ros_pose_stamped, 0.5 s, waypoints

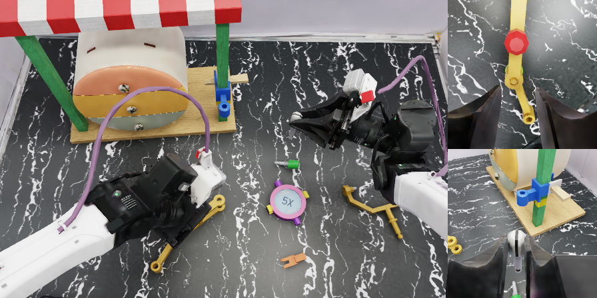R 386 -124 205, 37 93 0, 93 -37 0, 19. L 203 101 94, 28 -33 -90, -71 -71 4, 38. Camera -7 10 853, 44 1 -90, 3 -100 0
right_pose: {position: {x: 0.3865, y: -0.1242, z: 0.2048}, orientation: {x: -0.584, y: -0.397, z: -0.585, w: 0.399}}
right_gripper: {position: 0.0186}
left_pose: {position: {x: 0.2028, y: 0.1007, z: 0.0941}, orientation: {x: 0.902, y: -0.369, z: 0.199, w: 0.102}}
left_gripper: {position: 0.0380}

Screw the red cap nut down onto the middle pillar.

right_pose: {position: {x: 0.3864, y: -0.1242, z: 0.2047}, orientation: {x: -0.584, y: -0.397, z: -0.585, w: 0.399}}
right_gripper: {position: 0.0000}
left_pose: {position: {x: 0.2048, y: 0.1046, z: 0.0962}, orientation: {x: 0.839, y: -0.387, z: 0.347, w: 0.161}}
left_gripper: {position: 0.0381}
